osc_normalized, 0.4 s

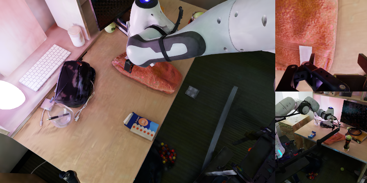R 770 20 109, 8 6 -100, -26 96 3, 87. Camera 413 351 804, 32 -32 -89, -69 -72 1

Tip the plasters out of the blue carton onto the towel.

[-0.266, 0.262, 0.021, -0.056, 0.213, 0.045, -0.99]
